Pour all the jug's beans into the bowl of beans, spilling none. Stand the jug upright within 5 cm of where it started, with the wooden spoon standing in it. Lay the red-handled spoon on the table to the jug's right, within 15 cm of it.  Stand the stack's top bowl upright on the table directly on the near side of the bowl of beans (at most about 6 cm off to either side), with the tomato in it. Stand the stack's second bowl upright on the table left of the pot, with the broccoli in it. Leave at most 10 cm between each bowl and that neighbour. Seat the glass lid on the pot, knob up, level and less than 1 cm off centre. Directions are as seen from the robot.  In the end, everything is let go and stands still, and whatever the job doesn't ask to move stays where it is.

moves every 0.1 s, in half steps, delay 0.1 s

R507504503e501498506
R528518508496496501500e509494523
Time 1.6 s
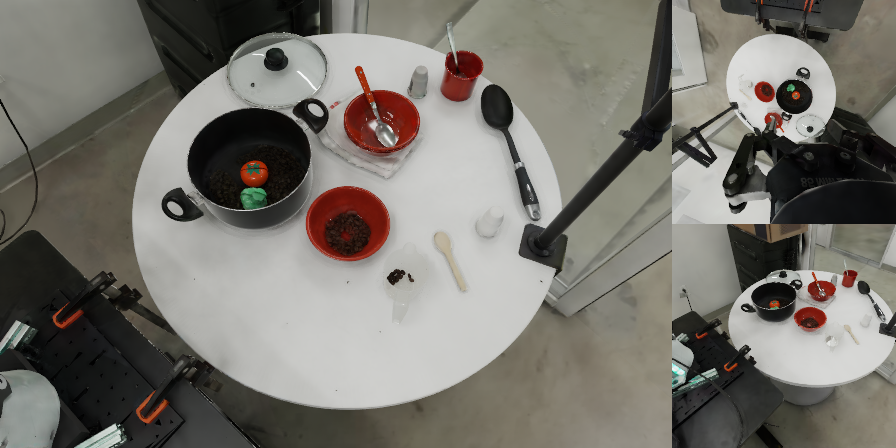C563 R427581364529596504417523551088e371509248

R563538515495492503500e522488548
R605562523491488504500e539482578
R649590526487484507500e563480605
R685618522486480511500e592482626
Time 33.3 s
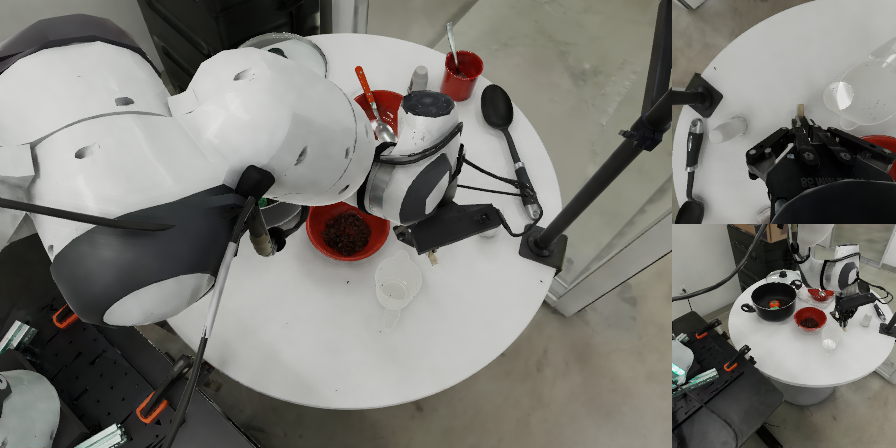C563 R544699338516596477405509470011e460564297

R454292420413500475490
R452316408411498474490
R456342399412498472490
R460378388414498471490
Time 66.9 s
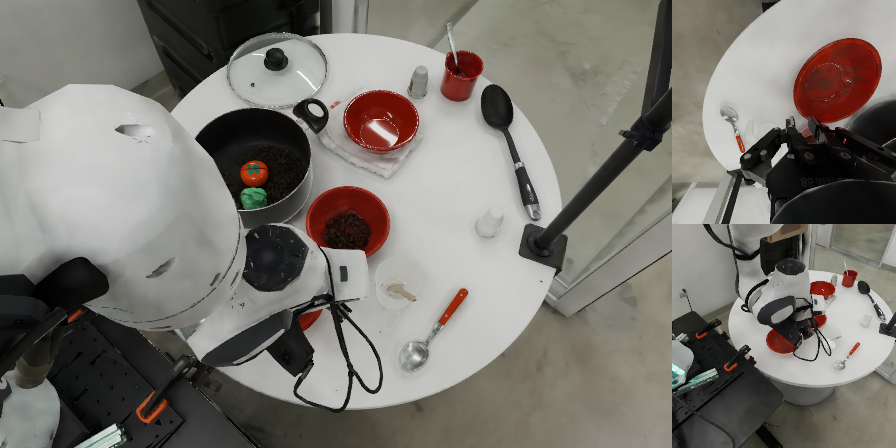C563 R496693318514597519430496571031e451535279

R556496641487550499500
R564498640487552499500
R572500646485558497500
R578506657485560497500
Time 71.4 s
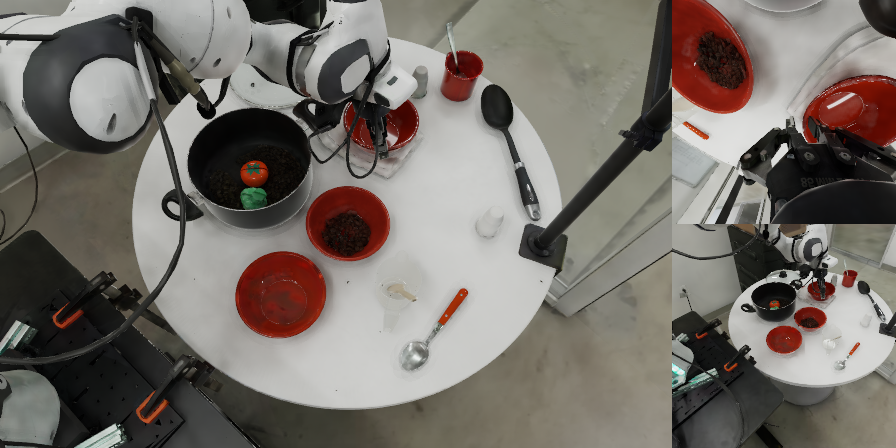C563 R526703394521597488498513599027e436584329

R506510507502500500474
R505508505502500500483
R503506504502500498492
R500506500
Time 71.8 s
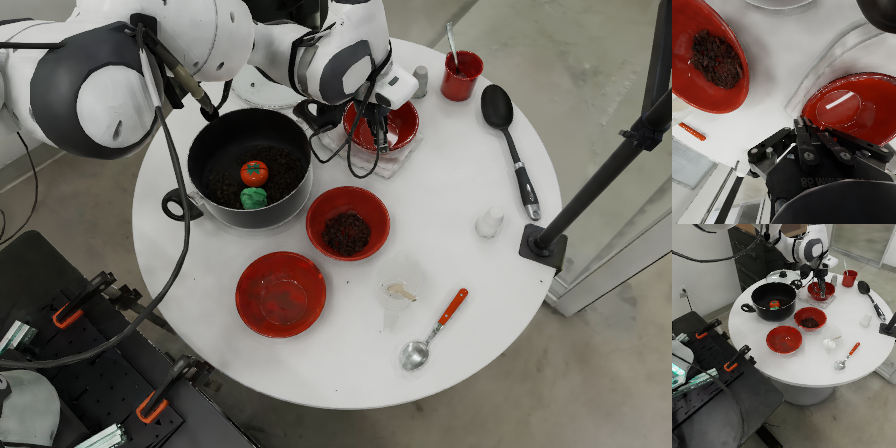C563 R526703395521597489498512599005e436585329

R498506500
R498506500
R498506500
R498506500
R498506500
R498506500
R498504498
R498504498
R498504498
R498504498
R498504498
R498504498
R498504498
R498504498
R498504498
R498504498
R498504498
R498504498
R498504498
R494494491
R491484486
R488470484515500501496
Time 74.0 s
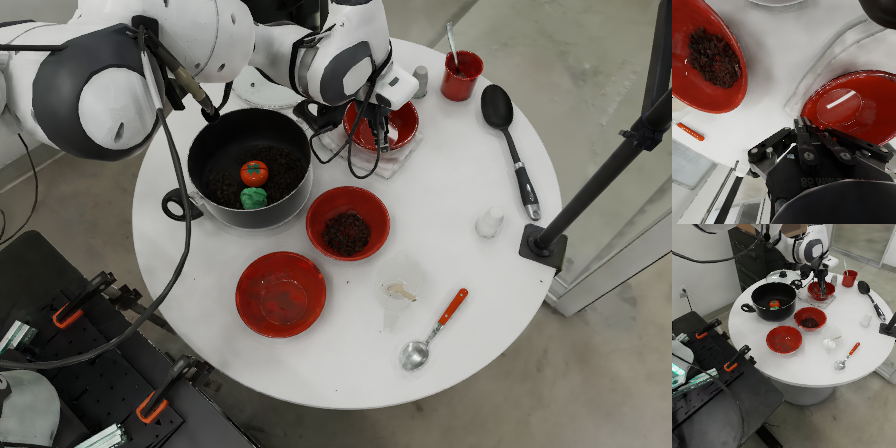C563 R527704395522597490498511599005e437584329

R486456481527500502496
R482438475532500506496
R478418472532498507497
R478386474522498508497
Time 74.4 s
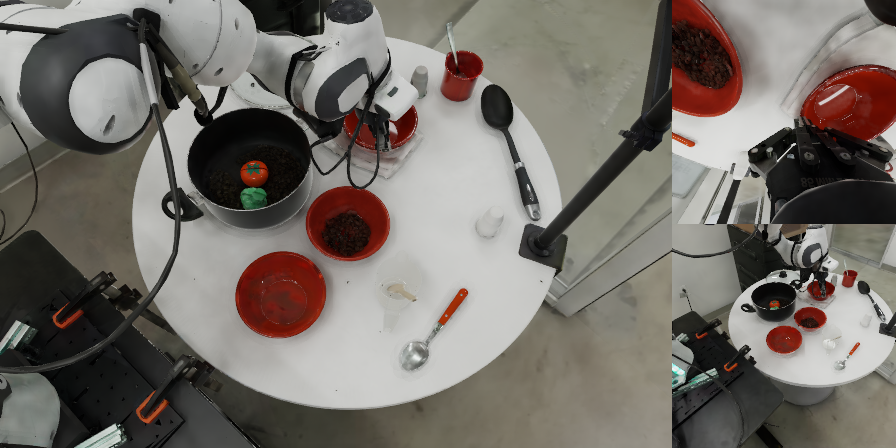C563 R528701395524597505499495600003e437575327

R477360478512498508497
R476364483506498507498
R474380485504498507498
R473416479500498508498
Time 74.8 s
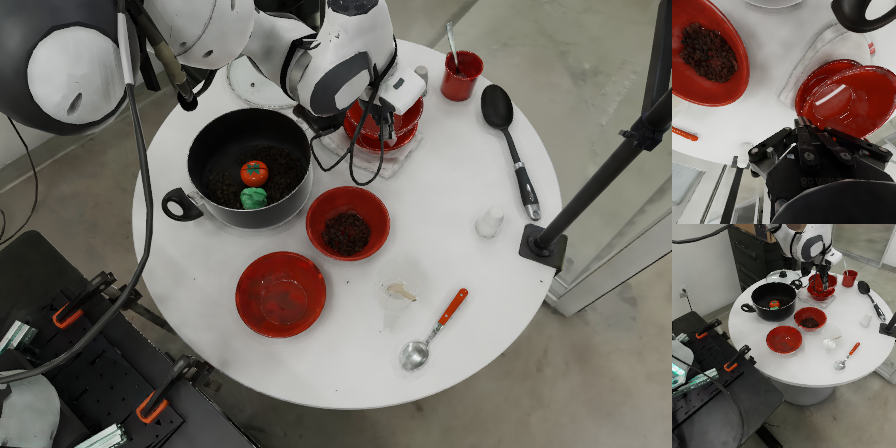C563 R528688395524597510499490600003e437566325

R475446477498498509498
R477464476498498509498
R479472480497498507498
R482472481497496507498
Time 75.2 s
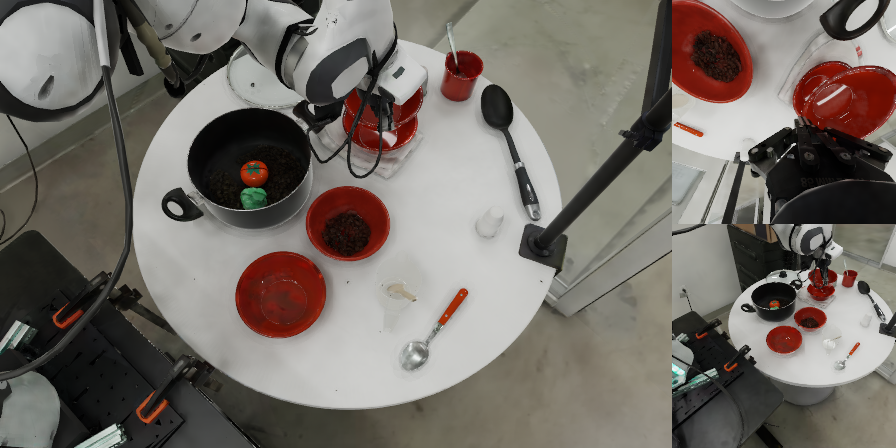C563 R527685394523597509499490600003e436561324

R486468484497496507498
R487466488
R492470491
R495480495
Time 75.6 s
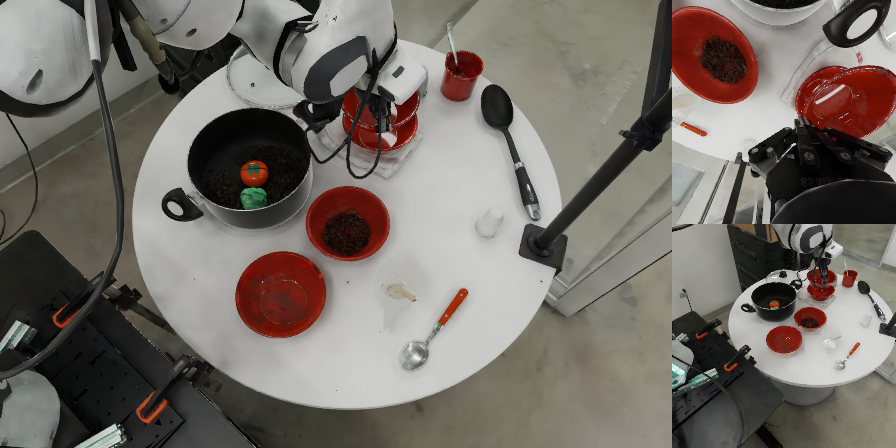C563 R525681393520598509497492600003e436558323

R499492496
hold
R502508502
R505508503
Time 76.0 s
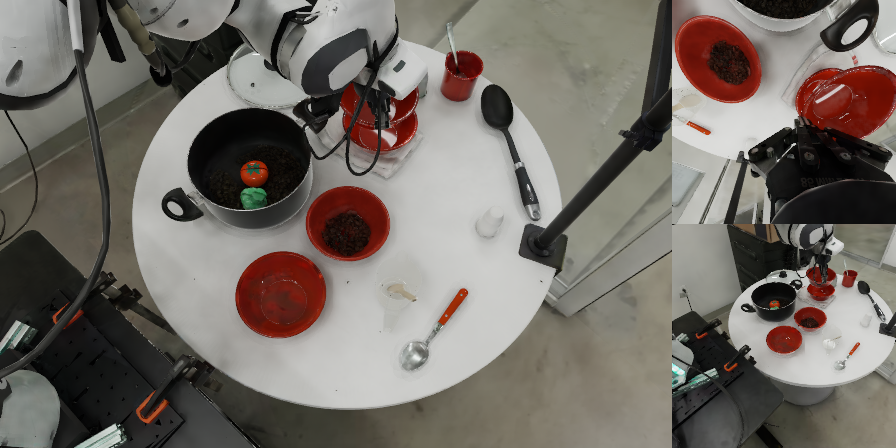C563 R524680392519598509497492600003e435556322

R505506505
R506506507
R506506507
R506506507
R506506507
R508504507
R508502507
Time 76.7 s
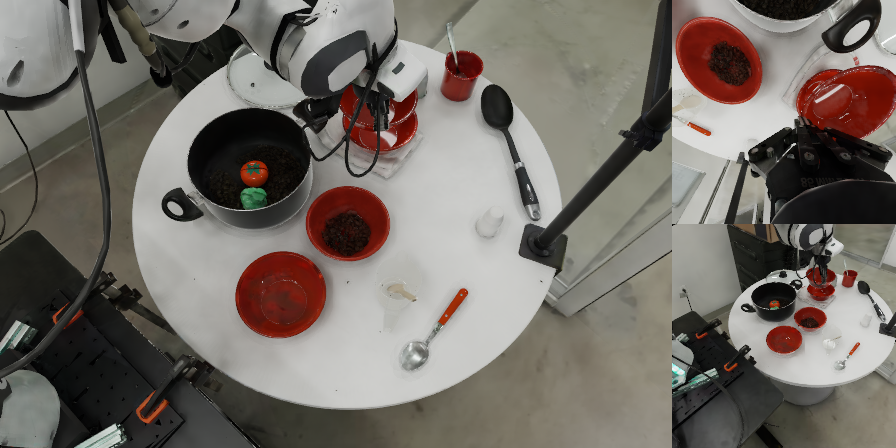C563 R524681392519598508497492600003e435556322

R507500505
R505500503
R504500501
hold
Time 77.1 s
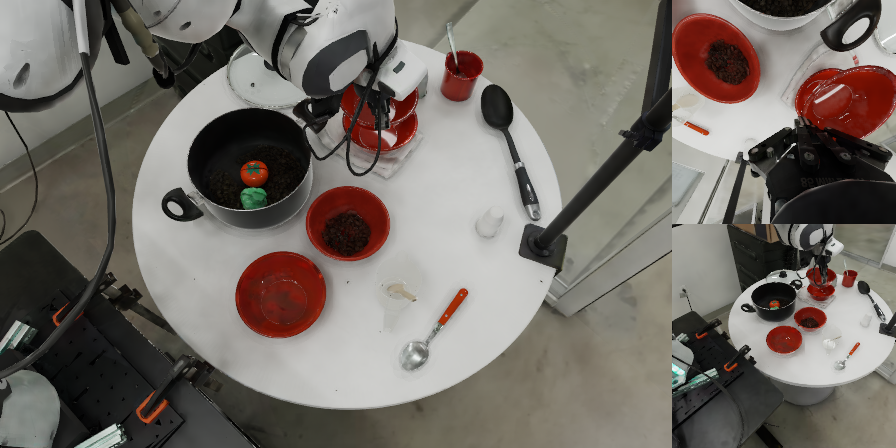C563 R525681393520598509497492600003e436557323

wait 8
R498480500
R496460501500498500498
R477456519500484500498
R458454533500468500498
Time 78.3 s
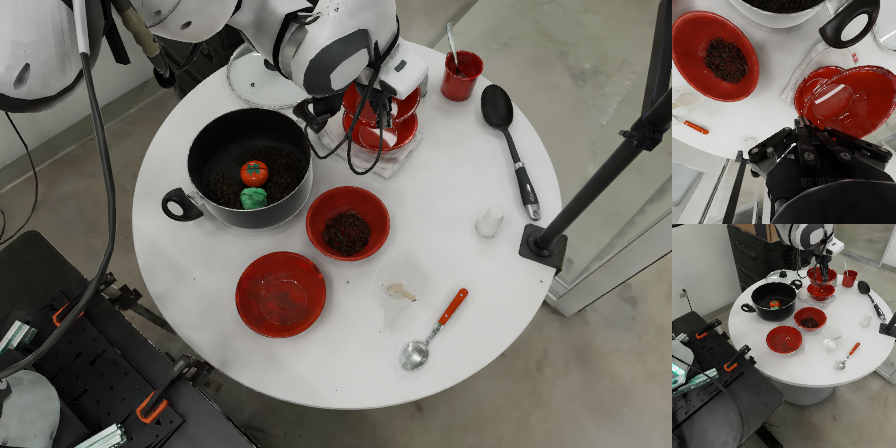C563 R526679394521597510497491600003e435556323

R423464561498442498498
R396476579498420498498
R378486589498408498498
R372490590498402498498
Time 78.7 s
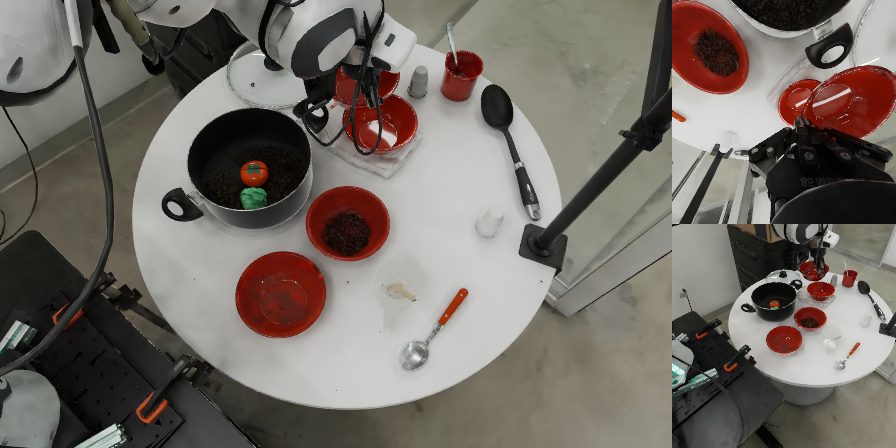C563 R514676407517597516466490594003e434555323

R368490583497398496498
R366486580497398496498
R355486569497398496498
R344484564497396496498
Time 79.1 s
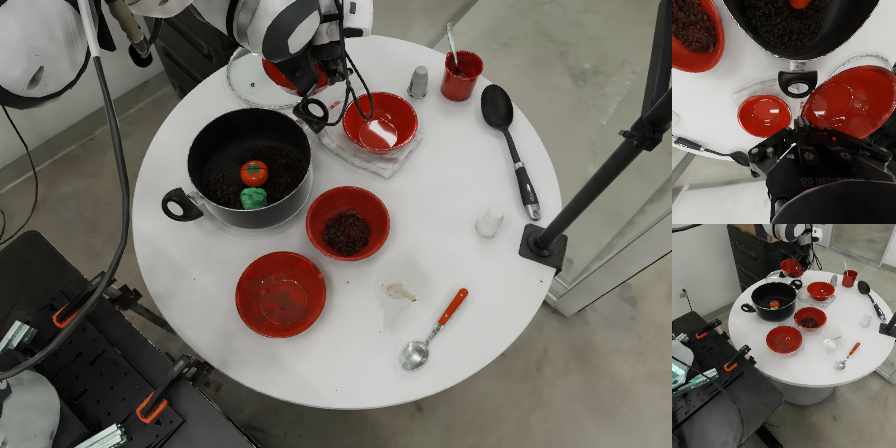C563 R494677422509597523426491567003e433554323

R330486548497400495498
R319488534497402495498
R312488519495404495498
R309486514495406495498
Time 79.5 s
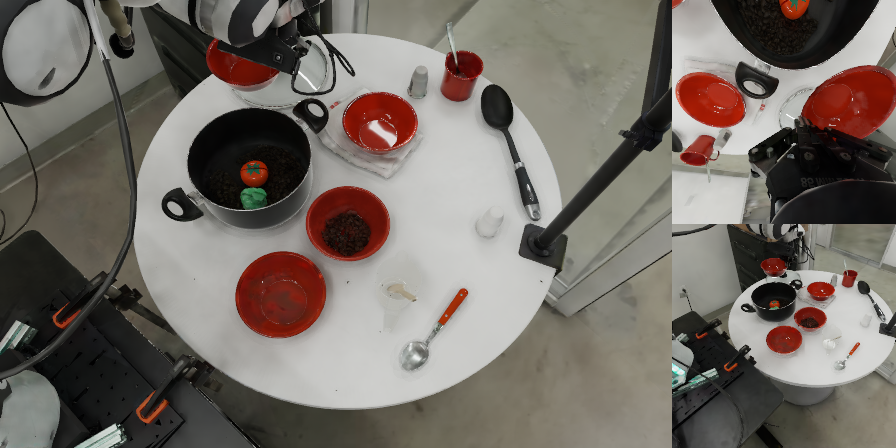C563 R465677433497597525402492520003e431553324

R318488508497410495498
R327492502495414495498
R363518492495428495498
R396542483494440493498
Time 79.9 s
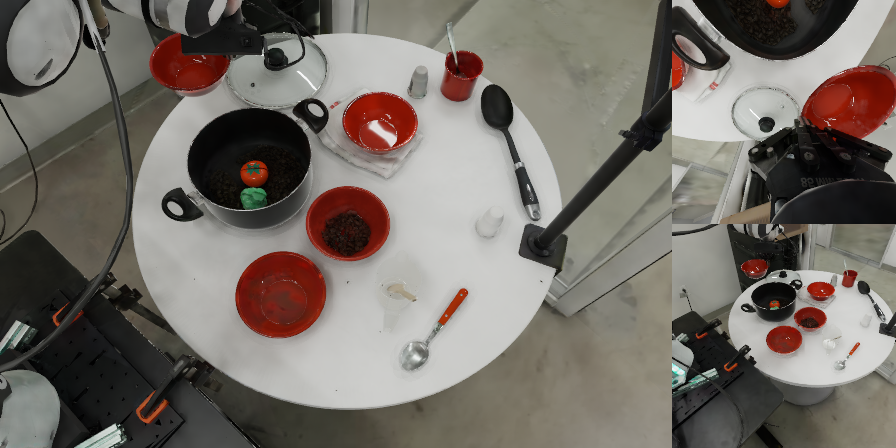C563 R442678437489597524401493486003e428553326

R444578475495458495498
R477604470495470495498
R500616473497482496498
R514616481501486496498
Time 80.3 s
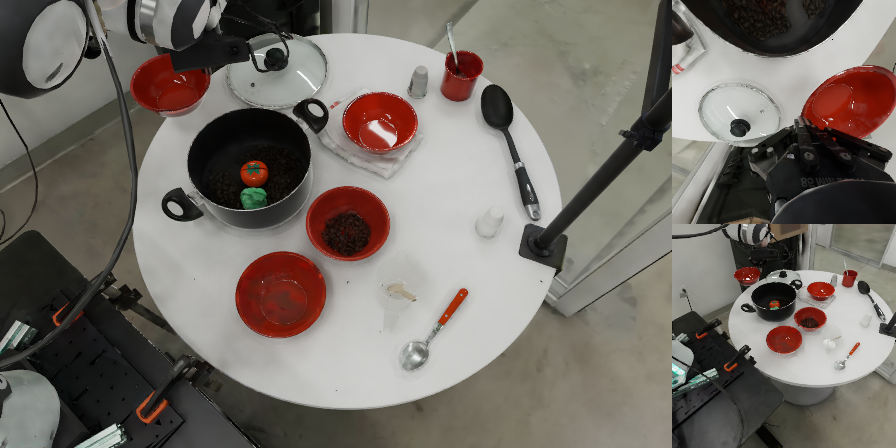C563 R434690433487597519404492472003e428558328

R517592492501490496498
R514568499503492495498
R509542506503492495498
R506528509503492495498
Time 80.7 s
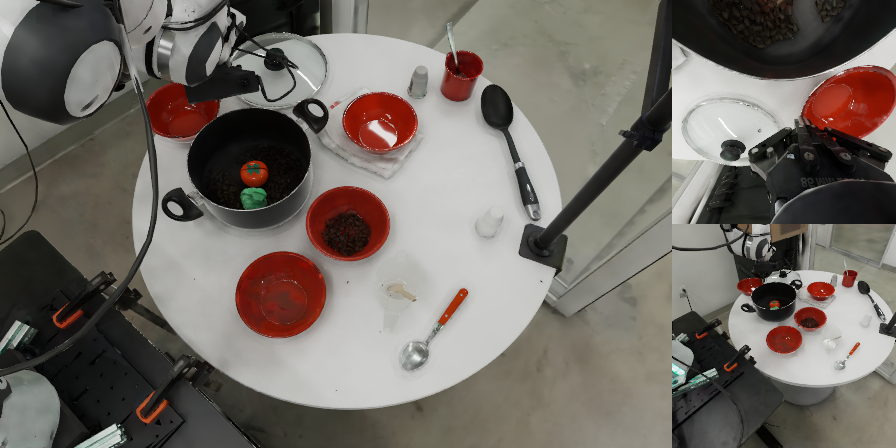C563 R436704430487597519405493471003e430567330

R504514507501492496498
R502506508501492496498
R501502506501490496528
R499500504501490496528
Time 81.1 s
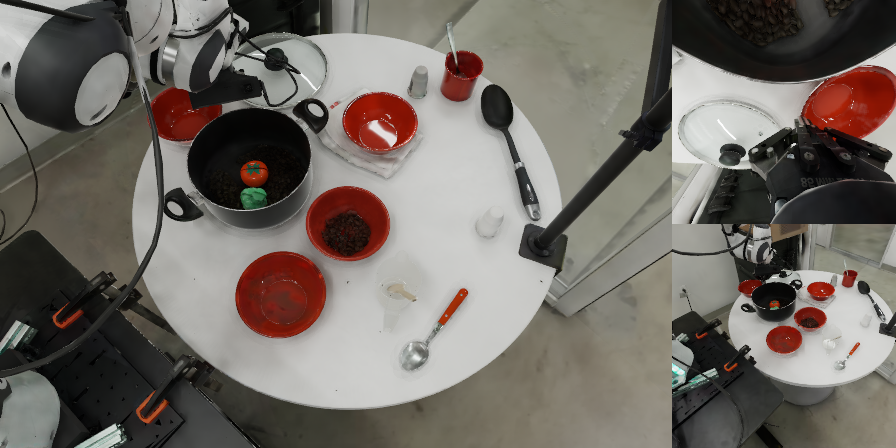C563 R437705431487597520405493471005e430569331

R498500502499490496525
R498502500499492496516
R496502501500494498507
R496502499
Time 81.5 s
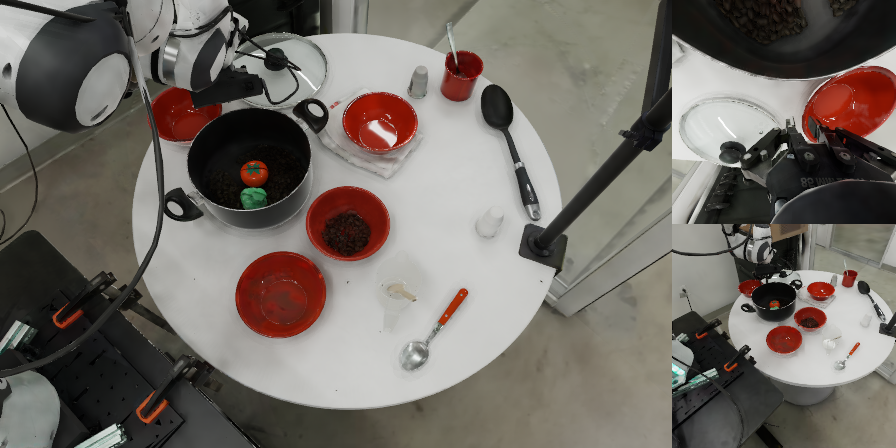C563 R437705431487597520405494469031e430569331

hold
hold
hold
hold
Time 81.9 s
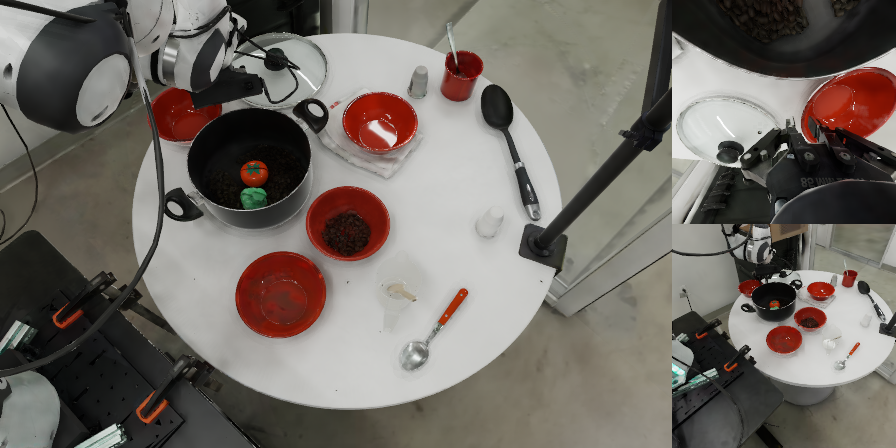C563 R436705432487597520406494467030e430568331

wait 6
R500476498
R500454500
R504414491498502498500
R508382480496504499500
R518376441489514496540
R527384404483524495540
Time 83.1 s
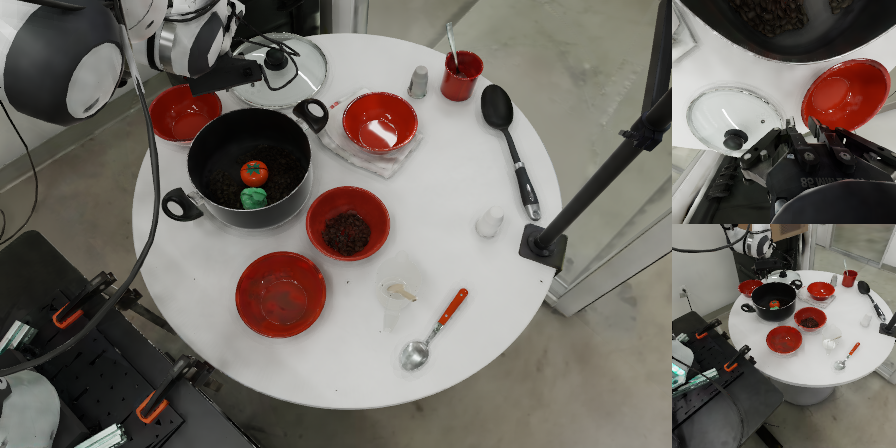C563 R438694434488597520405495468033e430562328

R539410355474538493540
R552434319467548491536
R558450300465556489527
R559456293465560489519
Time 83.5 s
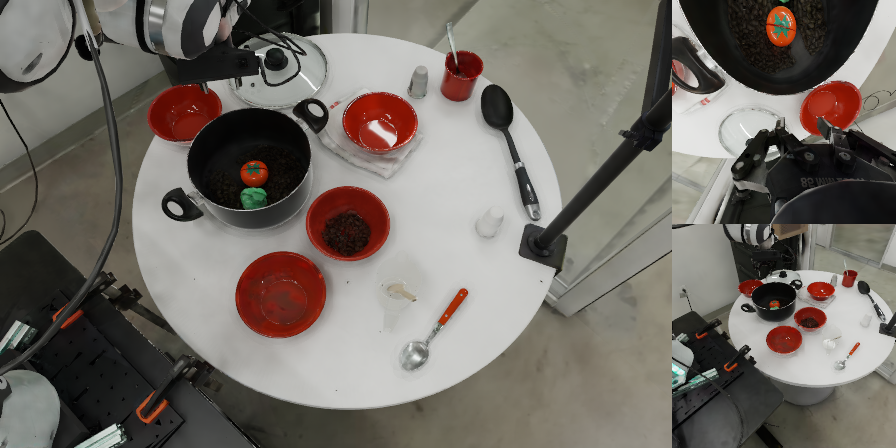C563 R446685416494599508401495486069e428548322

R555462296467560487510
R552468303467558487500
R541494328473548489500
R533518354479540490500
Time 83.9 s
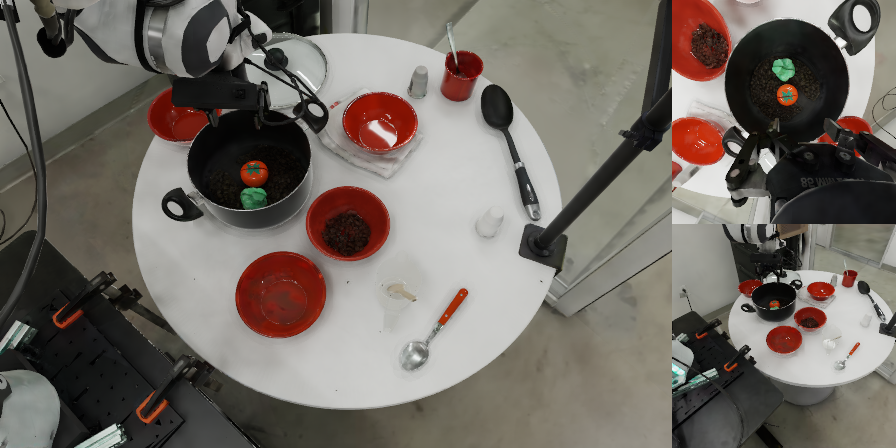C563 R456684389500600492401501513079e426538317

R522546389486528493500
R515564417492518493500
R510560451499510494500
R506554472503508495500
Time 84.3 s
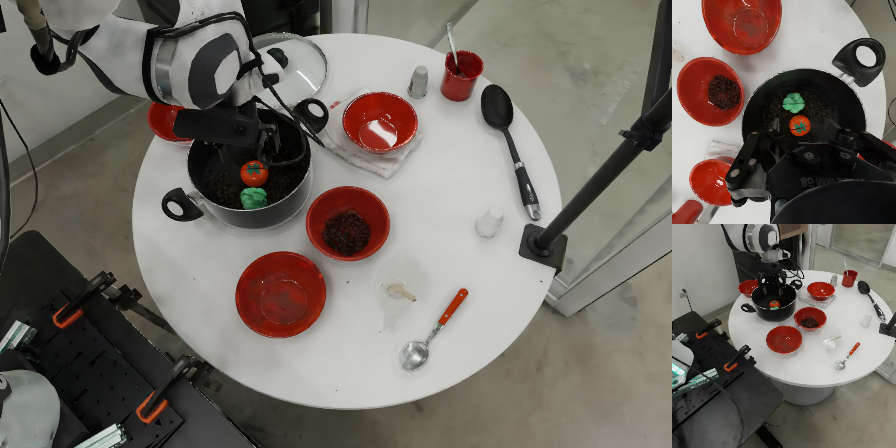C563 R459691375500599485403503523079e426538316

R505534487503506495500
R505516495505504495500
R506502499505504495500
R506496501505504495500
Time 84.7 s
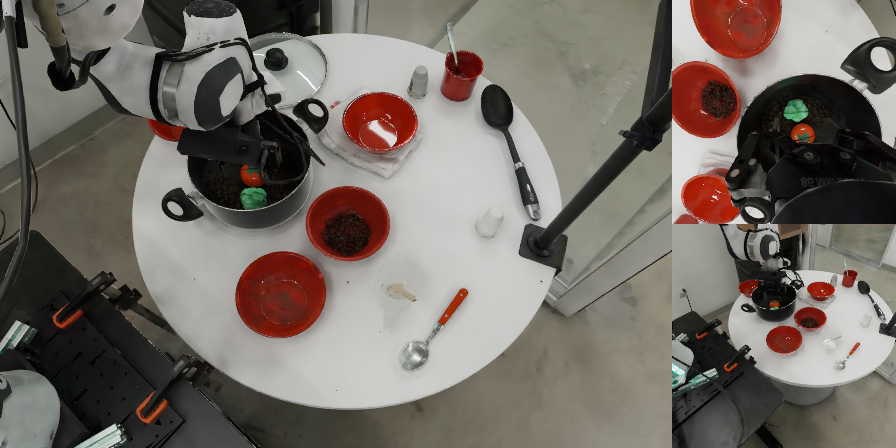C563 R459696373500599485403503523079e428540318

R506496501503504495500
R506496499503504495500
R505496497503504495500
R501496496
